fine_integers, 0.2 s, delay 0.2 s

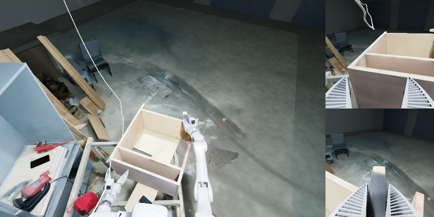R 837 -192 300, 88 19 -43, 22 -97 4, 39. L 338 273 291, 93 4 -37, 3 -100 -3, 119. Camera -86 -40 1438, 67 5 -74, 10 -99 3
83669,-19182,30023,-25699,-3257,-16206,3940,33814,27269,29108,-25709,-117,-17349,11860

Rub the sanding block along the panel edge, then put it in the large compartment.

85218,-12802,30203,-25652,-3247,-16172,2962,33814,27269,29108,-25709,-117,-17349,11859
